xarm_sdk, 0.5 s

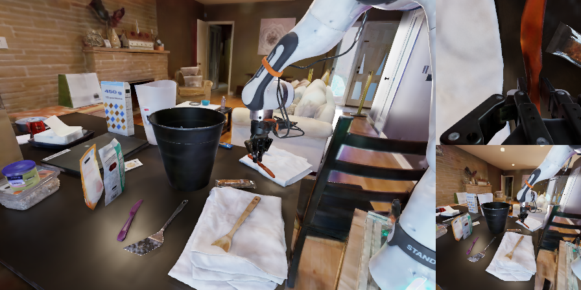R 486 -237 84, -8 8 -99, 40 92 4, 23. Camera 166 502 487, 53 -75 -40, -80 -59 4
arm.set_servo_cartesian([485.6, -237.0, 84.0, 177.7, -6.2, 156.8])
arm.set_gripper_position(218)

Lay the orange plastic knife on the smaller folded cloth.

arm.set_servo_cartesian([505.4, -314.5, 64.7, 179.8, -10.9, 164.3])
arm.set_gripper_position(5)
